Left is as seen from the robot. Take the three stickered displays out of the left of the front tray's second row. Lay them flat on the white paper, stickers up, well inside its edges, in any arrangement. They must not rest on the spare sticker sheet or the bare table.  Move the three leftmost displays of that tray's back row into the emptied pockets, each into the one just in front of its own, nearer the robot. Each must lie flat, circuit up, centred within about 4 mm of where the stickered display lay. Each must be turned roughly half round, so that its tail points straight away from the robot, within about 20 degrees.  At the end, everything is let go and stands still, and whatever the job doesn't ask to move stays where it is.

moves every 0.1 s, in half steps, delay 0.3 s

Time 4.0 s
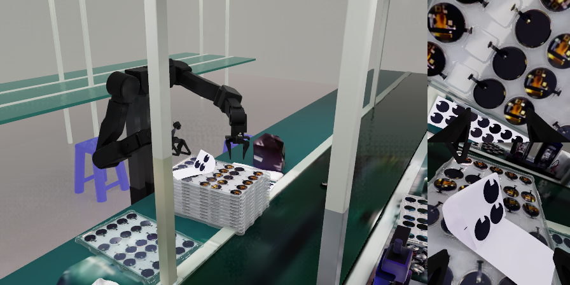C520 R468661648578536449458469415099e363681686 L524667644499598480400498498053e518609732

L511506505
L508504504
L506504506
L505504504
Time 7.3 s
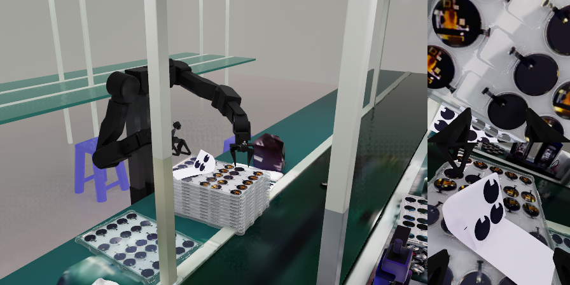C520 R468661648578536449458469415099e363681686 L530674643502598479400501496053e514608727

L487514502
L490506500
L493502497
hold
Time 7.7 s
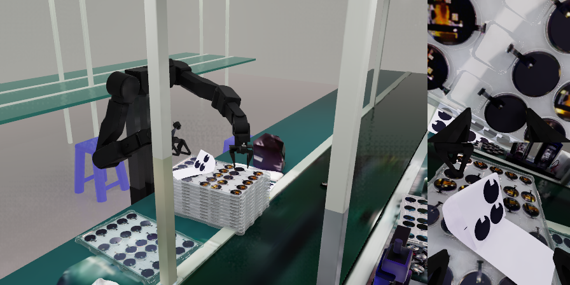C520 R468661648578536449458469415099e363681686 L529677643501598480400501497053e513608727

hold
hold
hold
hold
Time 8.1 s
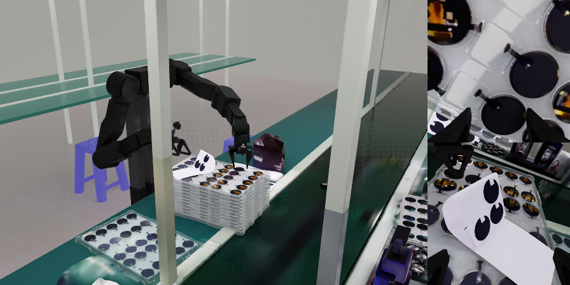C520 R468661648578536449458469415099e363681686 L529677643501598480400500497053e513609727

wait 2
L496500501
L493502500
L493504500
L497506502
L497506502
L499504503
